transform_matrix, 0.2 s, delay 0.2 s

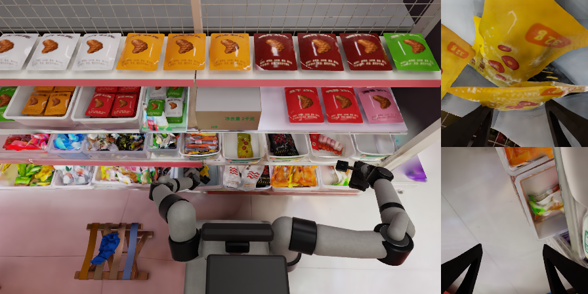R 301 -535 540, 11 -4 -99, 91 -39 12, 69. L 492 221 241, 64 16 -76, -62 69 -37, 61. Camera -106 33 1592, 47 2 -88, 2 -100 -1
right matrix: 0.393 0.913 0.113 0.301 0.920 -0.391 -0.038 -0.535 0.010 0.119 -0.993 0.540; gripper: 0.069
left matrix: -0.466 -0.615 0.636 0.492 -0.704 0.693 0.155 0.221 -0.536 -0.375 -0.756 0.241; gripper: 0.061

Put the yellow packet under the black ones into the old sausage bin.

right matrix: 0.392 0.913 0.114 0.301 0.920 -0.391 -0.037 -0.535 0.010 0.119 -0.993 0.540; gripper: 0.070
left matrix: -0.279 -0.731 0.623 0.480 -0.887 0.444 0.123 0.214 -0.367 -0.518 -0.773 0.247; gripper: 0.021
